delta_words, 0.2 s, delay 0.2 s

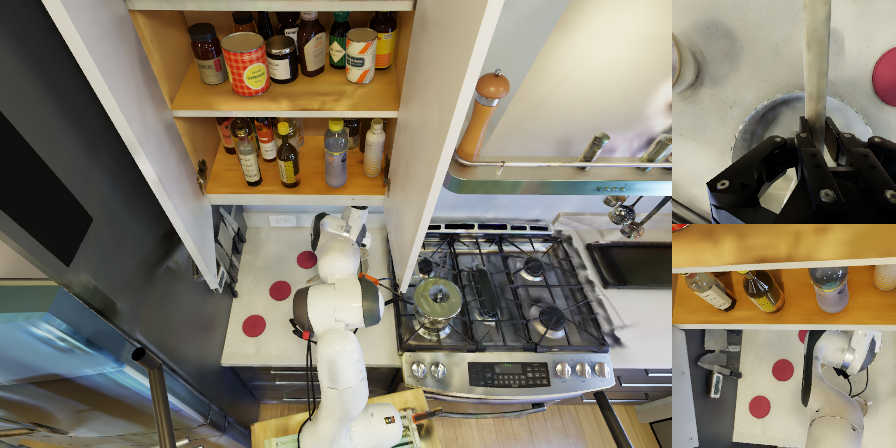R 6 1294 760, -20 97 -14, -56 0 83, 19. Camera 1407, 0 80 60, 100 0 0

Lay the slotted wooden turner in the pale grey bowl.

R right 42 down 4 away 25 cw 6 tipright 1 close 19
